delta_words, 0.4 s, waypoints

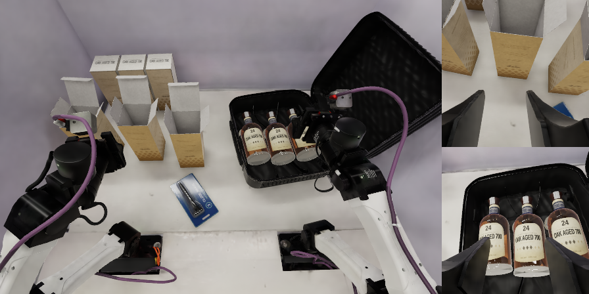R 257 520 413, -10 22 97, 99 11 7, 60. L -290 509 307, -14 33 94, 99 -4 16, 45. Camera 852, 1 85 52, 100 -1 0

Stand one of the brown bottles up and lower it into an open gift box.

R left 57 down 98 away 97 tipnear 27 ccw 7 tipright 1 open 1 L right 119 down 37 away 76 tipnear 9 cw 5 tipleft 1 close 1
